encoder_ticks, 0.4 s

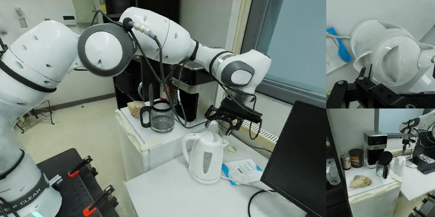R joints -12 51 -17 -63 19 97 -62, 655 -236 144, -19 22 -96, -53 80 29, 88. Camera 110 -490 576, 59 64 -50, 74 -68 0
1912,2633,1853,1327,2268,3154,1348,88

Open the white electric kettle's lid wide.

1896,2655,1866,1351,2277,3158,1323,88
